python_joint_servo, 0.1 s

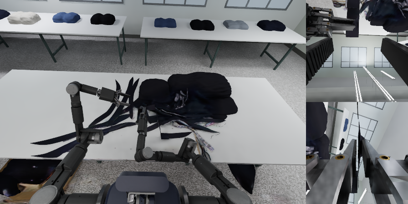R joints -35 109 21 -100 -42 100 -51, 567 26 443, 100 -3 2, -1 28 96, 8. L joints -157 -93 90 -85 -70 109 -150, 581 130 514, 8 -90 -43, 100 9 -1, 71. Camera -53 -17 1211, 67 -1 -74, 1 -100 3
right.servo_j([-0.617, 1.899, 0.373, -1.737, -0.734, 1.753, -0.893])
right.gripper.move(0.008)
left.servo_j([-2.734, -1.629, 1.579, -1.477, -1.222, 1.900, -2.621])
left.gripper.move(0.071)

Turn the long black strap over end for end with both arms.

right.servo_j([-0.516, 1.931, 0.454, -1.766, -0.679, 1.788, -0.929])
right.gripper.move(0.002)
left.servo_j([-2.732, -1.633, 1.582, -1.482, -1.221, 1.900, -2.625])
left.gripper.move(0.075)
